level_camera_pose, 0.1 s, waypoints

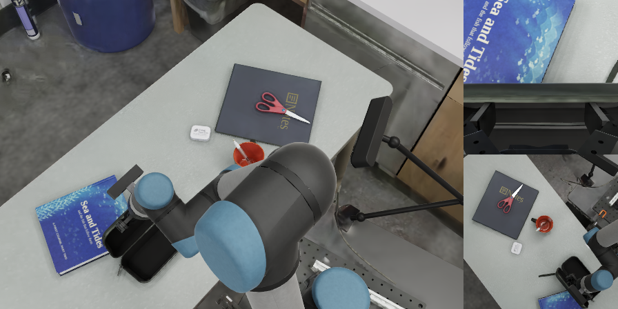R -238 1177 524, -29 92 24, 65 0 76, 80. Camera 1304, 0 86 51, 100 0 0
R440794381471592524565500576080

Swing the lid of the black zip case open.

R439794382471592525565500576080
